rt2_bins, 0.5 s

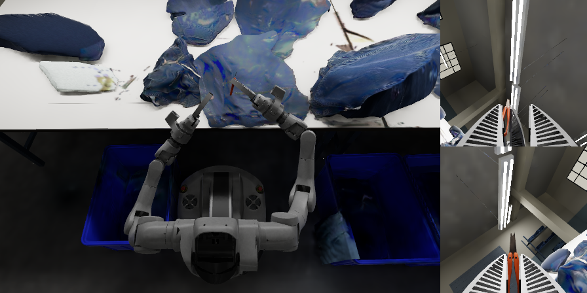R 613 -69 234, 45 80 39, 75 -10 -66, 18. L 559 40 203, 53 -62 58, -72 2 69, 39. Camera -154 -37 990, 51 3 -86, 1 -100 -3

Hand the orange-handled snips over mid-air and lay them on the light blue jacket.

0 136 103 101 47 90 124 248 105 161 122 128 128 128 169
